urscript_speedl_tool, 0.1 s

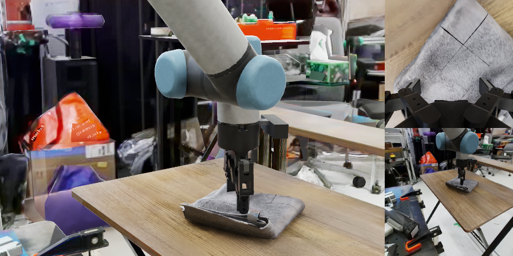R 83 343 891, 0 100 0, 12 0 -99, 85. Camera 362, 0 22 98, 100 0 0

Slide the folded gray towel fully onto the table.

speedl(in_tool([0.000, -0.057, -0.002, 0.00, 0.00, 0.00]), a=5)
rq_move(0)
